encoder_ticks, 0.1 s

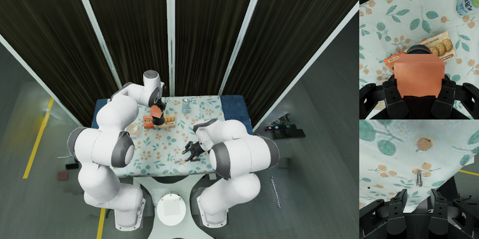R joints 31 -2 -25 -165 64 130 -24, 254 -96 72, -21 68 -70, -95 -30 0, 40. L joints -8 8 -9 -122 2 130 -43, 536 86 203, 0 0 -100, -35 -94 0, 59. Camera -106 -23 1238, 47 -3 -88, -3 -100 2
2401,2026,1764,167,2776,3530,1779,40,1955,2135,1942,660,2068,3522,1564,59

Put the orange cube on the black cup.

2401,2026,1764,167,2776,3530,1779,40,1960,2133,1940,658,2067,3523,1567,19
